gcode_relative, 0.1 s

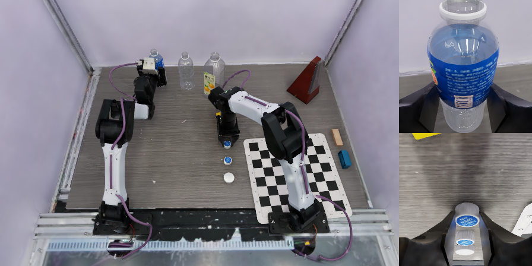R 312 -78 16, -1 0 -100, 3 -100 0, 29. L 641 220 101, 99 -13 6, -13 -99 -1, 57. Camera -178 5 949, 50 3 -87, 0 -100 -3

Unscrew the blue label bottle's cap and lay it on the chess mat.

T1 G91 G1 X-1.6 Y-0.8 Z-1.0 A0.0 B0.3 C-0.2 S50.4
T2 G91 G1 X0.0 Y0.0 Z0.0 A0.0 B0.0 C0.0 S84.0
